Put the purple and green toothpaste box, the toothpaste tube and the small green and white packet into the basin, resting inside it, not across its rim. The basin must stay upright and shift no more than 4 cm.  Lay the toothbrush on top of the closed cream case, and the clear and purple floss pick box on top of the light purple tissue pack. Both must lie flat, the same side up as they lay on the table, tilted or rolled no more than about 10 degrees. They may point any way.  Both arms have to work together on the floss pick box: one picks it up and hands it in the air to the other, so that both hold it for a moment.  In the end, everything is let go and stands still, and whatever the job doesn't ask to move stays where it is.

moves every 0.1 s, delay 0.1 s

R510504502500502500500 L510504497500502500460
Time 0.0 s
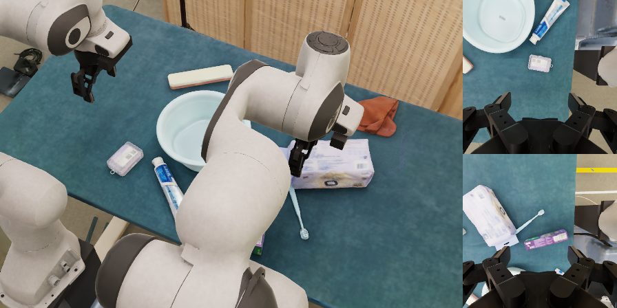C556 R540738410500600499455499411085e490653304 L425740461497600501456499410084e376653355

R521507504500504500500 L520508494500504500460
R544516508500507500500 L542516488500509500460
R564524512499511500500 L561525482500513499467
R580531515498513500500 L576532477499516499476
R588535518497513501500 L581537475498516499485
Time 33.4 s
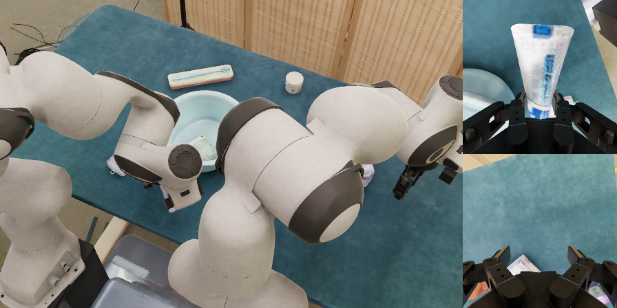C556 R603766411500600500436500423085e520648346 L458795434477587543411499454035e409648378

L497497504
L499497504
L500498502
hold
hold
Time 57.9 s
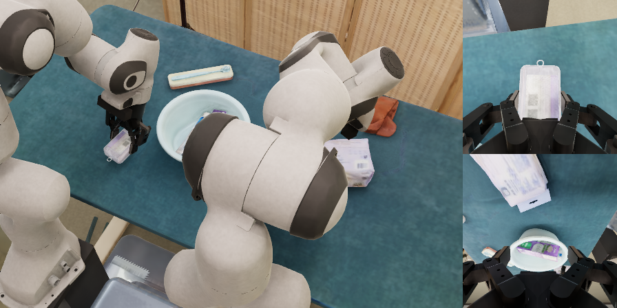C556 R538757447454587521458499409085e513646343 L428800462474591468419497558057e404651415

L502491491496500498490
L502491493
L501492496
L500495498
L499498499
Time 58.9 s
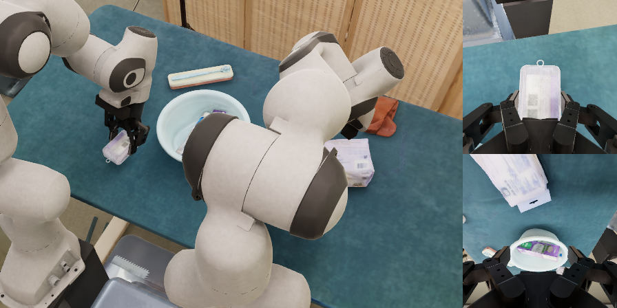C556 R538757447454587521458499409085e513646343 L428797459476591465419501558057e403650411

L502501501
L501501501
L501501501
L501501501
L501501501
L502489501
L503477501501499500490
L517454500500491500490
L531434499501484500490
L554431498501472501490
L571436497502463502490
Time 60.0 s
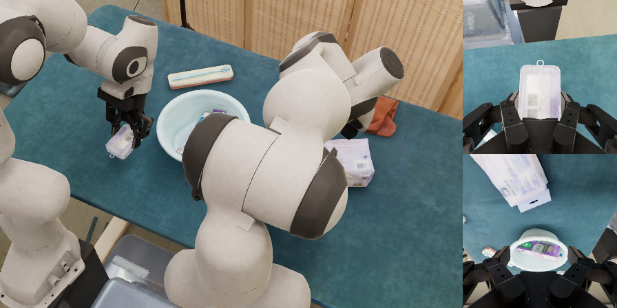C556 R538757447454587521458499409085e513646343 L435784459482590461412502547057e402648407

L585453494501456502490
L591469493500452502490
L594484492498449502490
L595494494498448503490
L597501497498447502490
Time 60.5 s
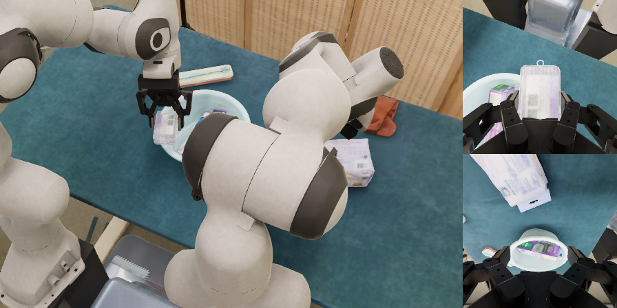C556 R538757447454587521458499409085e513646343 L468770455506591459401502490057e404647401

L599505499498446502490
L600507500498446502490
L600507500498446502490
L595506500498449501490
L590506500498451501490
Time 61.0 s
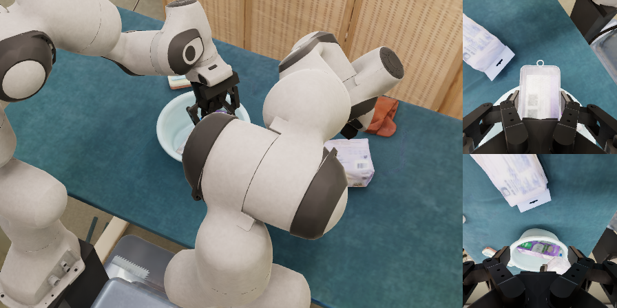C556 R538757447454587521458499409085e513646343 L503770453529591471427501431057e410650405

L572507501498461500490
L557507503498469500490
L536507505499480500490
L521506508499488500490
L511505508500493500490
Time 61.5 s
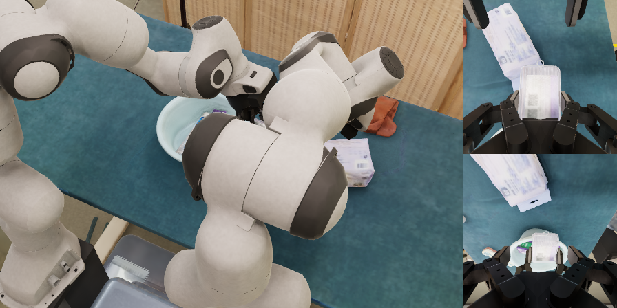C556 R538757447454587521458499409085e513646343 L522771451538591481456500410057e416652409

L507504508501496500490
L506503507501497500490
L505503506
L505503505
L504503503
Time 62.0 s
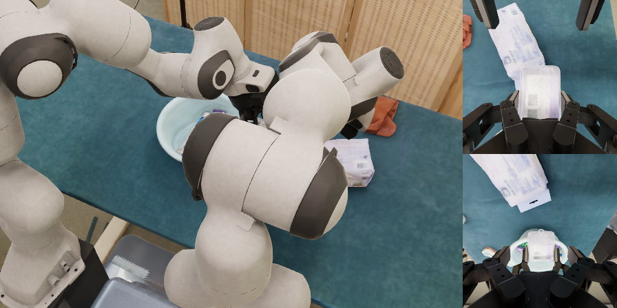C556 R538757447454587521458499409085e513646343 L523772453539590482458500409057e417653410

L502502502
hold
hold
hold
hold
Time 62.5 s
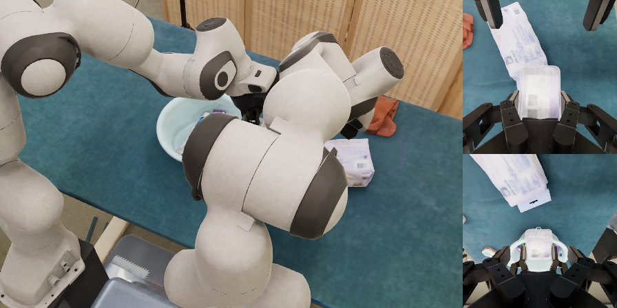C556 R538757447454587521458499409085e513646343 L524772453539591483459500409057e418653411

hold
R497508502
R493515504
R487526507
R483534510
R484535510
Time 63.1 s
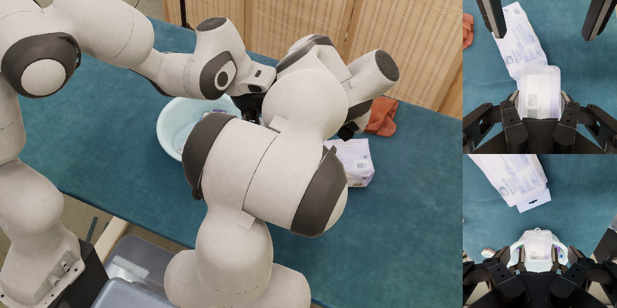C556 R536761447455587521456499410085e513646345 L524772454539591483459500409057e418653411

R486533510
R490526509
R493521508
R495515507
R496512506
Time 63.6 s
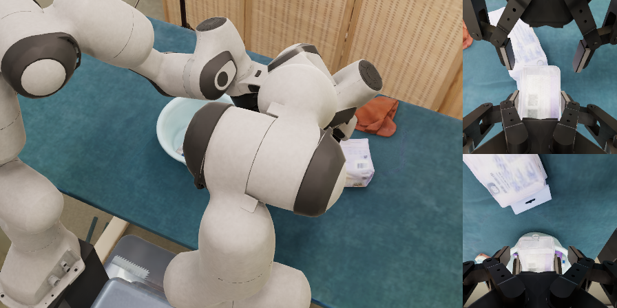C556 R531770449455587520456498410085e513647350 L524772454539591483459500409057e418653411

R497509505
R498507505
R499505504
R499504504
R499504504
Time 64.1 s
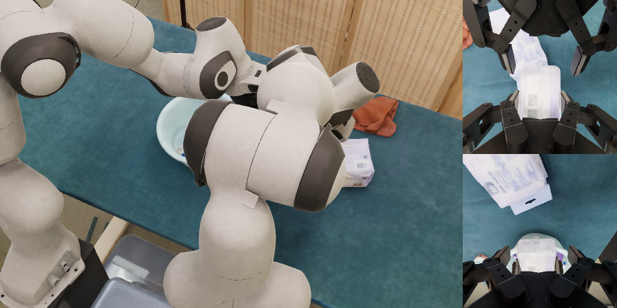C556 R531771449455587520456498410085e513647352 L524772454539591483459501409057e418653411

R499505504
R499504504501498500460
R500503503501499500460
R501501502501499500460 L499501499
R502499502501500500460 L499501499
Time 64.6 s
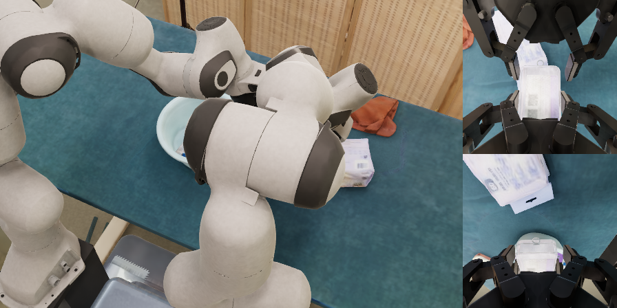C556 R530772450455587521458500409062e513648353 L524772454539591483458501409057e418653410

R502498501500500500460
R502498500500500500460
R502498500500500500460
R502498500500500500460
R502498500
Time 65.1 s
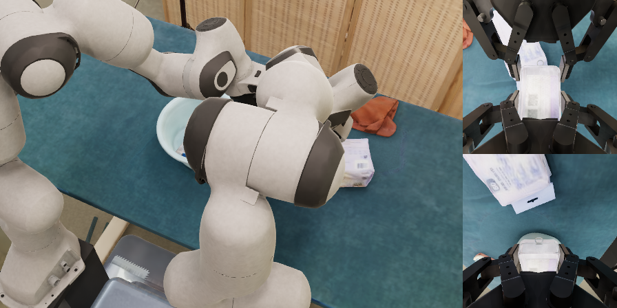C556 R530772451455587521458500409057e513648353 L524772453539591483459501409057e418653410

R501498500
R501498500
R501499500
R501499500
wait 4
L500500500500500500528
L500500500500500500528
L500500500500500500528
L500501500500500500522
R497501498 L496492501500500500513
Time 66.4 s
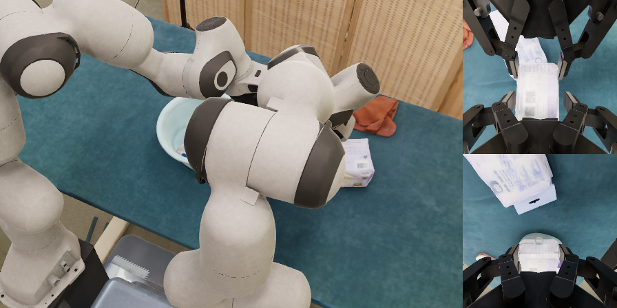C556 R532772451455587522457501410057e513648353 L524772453539591483459501409080e417653410

R495501498 L492483503500500500505
R507504499499496501490 L481465507500500501500
R518508499499493500490 L470450510500500502500
R544515501499486500490 L452445513502500506500
R568521504499482500490 L438446514504500509500
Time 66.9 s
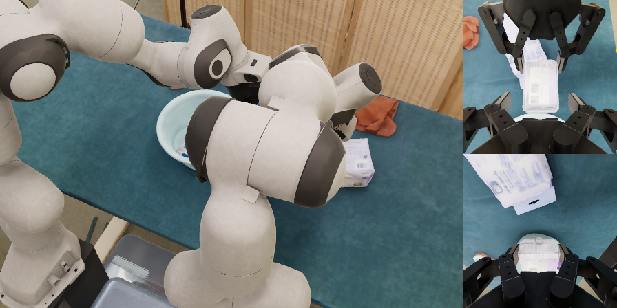C556 R536773450454587518465500406057e516650358 L516759458537592484458500409085e411650403

R585528506499478500490 L433458512505500511500
R593534509499476500490 L434469509505499512500
R586538511499477500490 L446480504504499510500
R577539512498478501490 L459488502503500508500
R558536513498482501490 L476495499502500505500
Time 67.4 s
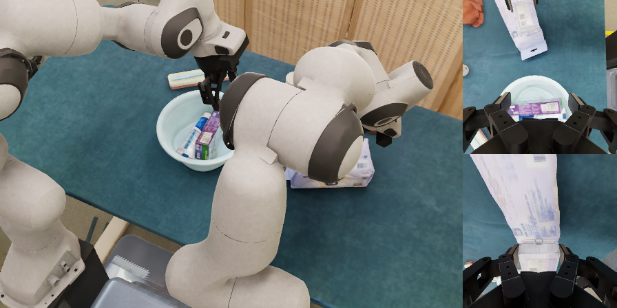C556 R564781449451587507488501401057e525658372 L497748462526596489459501409085e402646392

R544532512498486500490 L487499498501500503500
R526527511499491500490 L495501497
R514523509499494500490 L497502498
R506517507500496501490 L499501498
R503512506
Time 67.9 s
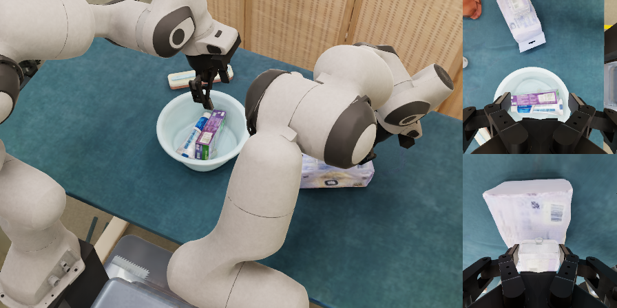C556 R575791451451587500499499400057e533668384 L494748462524597490459501409085e400646389

R502507505
R502503504
R502500504
R502499504
R501499504
R501500504
R501500504
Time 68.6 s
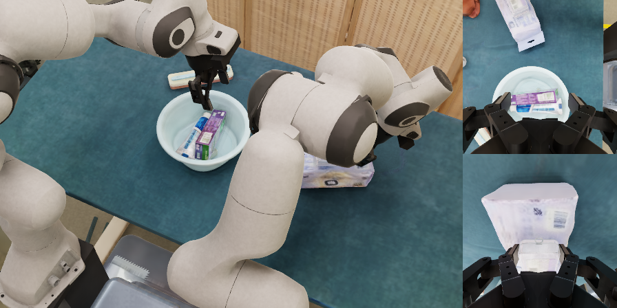C556 R575793451450587499500499400057e534670385 L494748461524597490459501409085e400646389

R501501503
R500501502
hold
hold
hold
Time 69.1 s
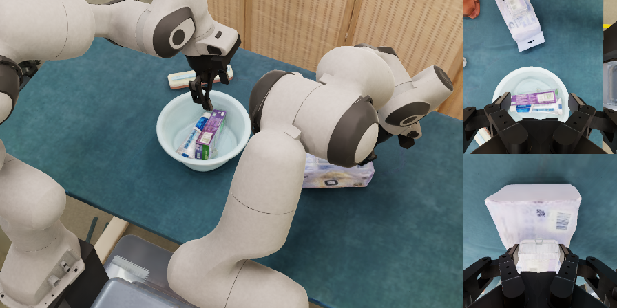C556 R575793452450587499501499400057e534670386 L494748461524597490459501409085e400646388

hold
R500499500500501500528
R500499500500501500528
R500499500500501500528
R499499500500501500520
R504491500500501500512
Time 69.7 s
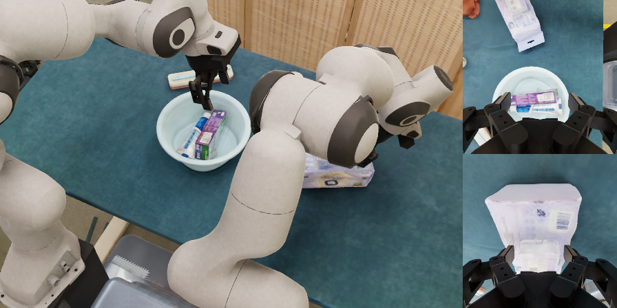C556 R575793452450586499501499400083e535670385 L494748461524597490459501409085e400646388

R509483500
R519465500
R528450499
R532442497
R533440495
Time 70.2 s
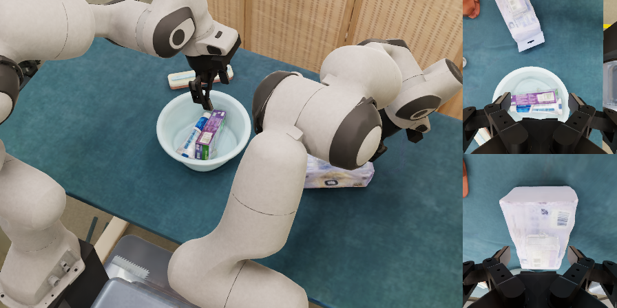C556 R583781454448586501500502400085e536669383 L494748461524597490459501409085e400646388

R527452495497500498500
R520464495497500498500
R511481495496500498500
R505492495496500498500
R501498495496500498500
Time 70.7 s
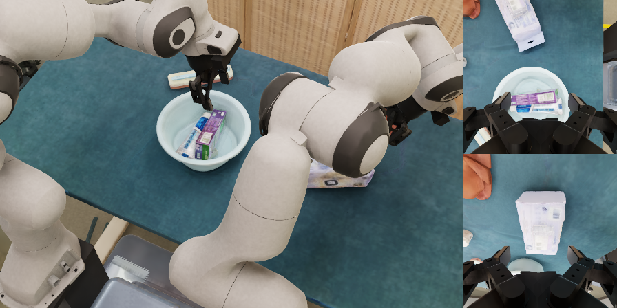C556 R589769454448586502501503400085e538668381 L494748461524597490459501409085e400646388

R501500495496501498500
R501500495496501497500
R501500495496501497500
R500500497497500498500
hold
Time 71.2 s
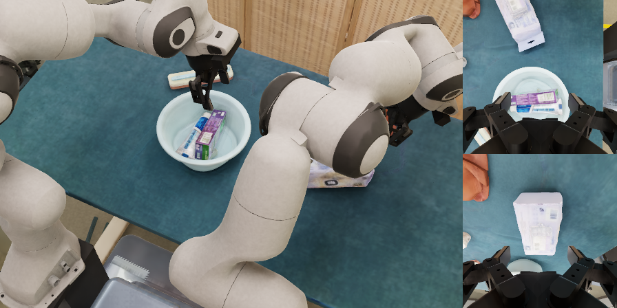C556 R589770452449586500500500400085e538668381 L494747461524597490459501409085e400646388

hold
hold
hold
hold
hold
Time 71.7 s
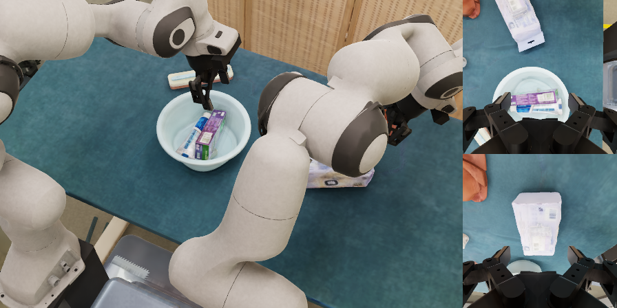C556 R589769453450587499501499400085e537668381 L494748461524597490459501409085e400646388

hold
hold
hold
hold
hold
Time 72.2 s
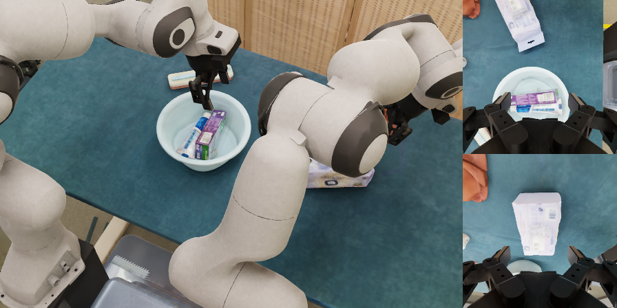C556 R589769453450587499500499400085e537668381 L494748461524597490459501409085e400646388

hold
hold
hold
hold
hold
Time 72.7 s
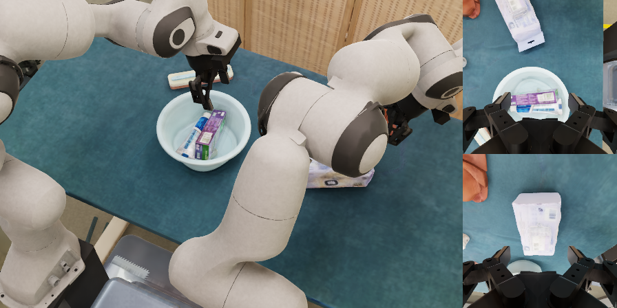C556 R589769453450587499500499400085e537668381 L494747461524597490459501409085e400646388

hold
hold
hold
hold
hold
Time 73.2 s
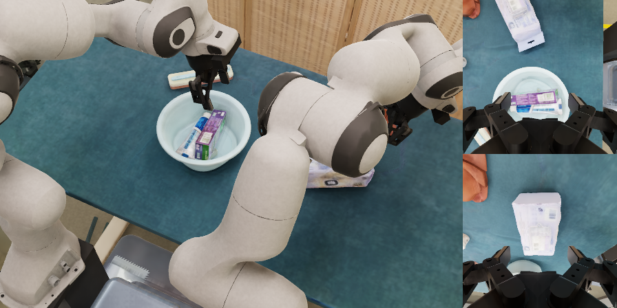C556 R589769452450587499500499400085e537668381 L494747461524597490459501409085e400646388

done
